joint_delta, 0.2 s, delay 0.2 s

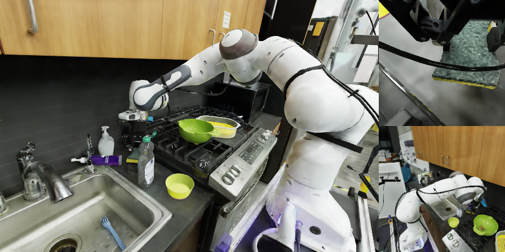R joints -29 65 41 -84 -35 124 -115, 647 78 194, -19 17 -97, 71 70 -2, 48. Camera 12 539 687, 55 -74 -39, -77 -63 11

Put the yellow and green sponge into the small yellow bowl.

R489469501462504498503460
